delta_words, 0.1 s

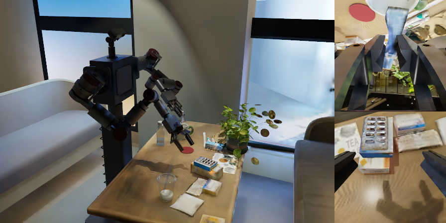R 114 740 1443, 55 70 -45, -64 1 -77, 81. L 95 705 1874, 53 59 -61, 74 1 67, 15. Camera 880, 0 34 94, 100 0 0

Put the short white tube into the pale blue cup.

R left 1 down 2 tipaway 0 open 1 L right 4 up 1 tipaway 0 close 15
